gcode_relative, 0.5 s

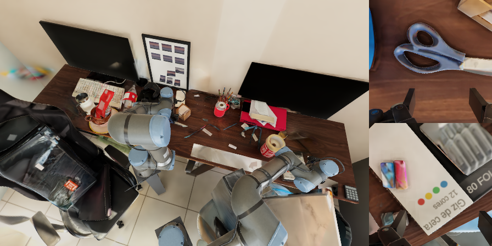R 810 -259 61, 7 11 -99, 29 -95 -9, 87. L 278 443 54, -4 -5 -100, 77 -63 0, 67. Camera 77 -209 1194, 22 45 -86, 90 -45 0

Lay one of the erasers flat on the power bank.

T1 G91 G1 X1.1 Y0.9 Z0.1 A0.0 B0.4 C-1.6 S87.6
T2 G91 G1 X0.0 Y0.0 Z0.0 A0.0 B0.0 C0.0 S66.2
